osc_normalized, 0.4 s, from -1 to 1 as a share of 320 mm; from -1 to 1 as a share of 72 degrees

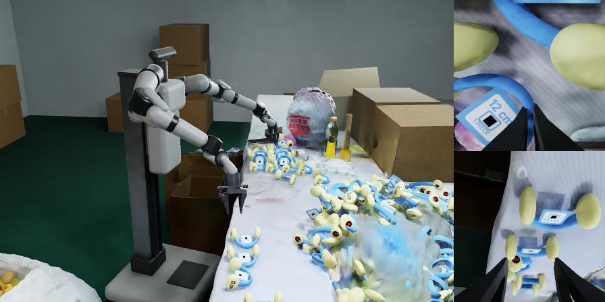R 453 -357 118, 21 -34 -92, 85 52 0, 43. L 359 656 32, 17 23 -96, -96 -18 -22, 5. Camera 881 -1586 820, -33 88 -34, 94 35 0

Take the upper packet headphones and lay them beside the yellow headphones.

[0.000, 0.000, 0.000, 0.000, 0.000, 0.000, 0.03, 0.006, -0.069, 0.258, 0.000, -0.001, 0.000, 0.98]
